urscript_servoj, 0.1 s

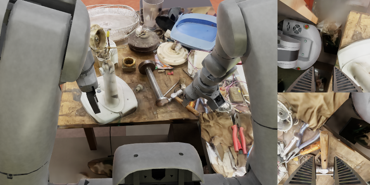R joints 106 16 175 -129 -26 -4 -17, 490 -214 86, 36 4 -93, -56 81 -18, 43. L joints -121 -20 -175 -119 60 6 60, 385 156 212, -4 -13 -99, 97 23 -7, 41. Camera -121 36 868, 65 -4 -76, -4 -100 1
servoj([1.8421, 0.2779, 3.0576, -2.2553, -0.4602, -0.0638, -0.2996]) # right
rq_move(163) # right
servoj([-2.1090, -0.3522, -3.0599, -2.0686, 1.0524, 0.0993, 1.0519]) # left
rq_move(168) # left

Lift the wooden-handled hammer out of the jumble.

servoj([1.7990, 0.2772, 3.0560, -2.2379, -0.4518, -0.0836, -0.2839]) # right
rq_move(181) # right
rq_move(166) # left
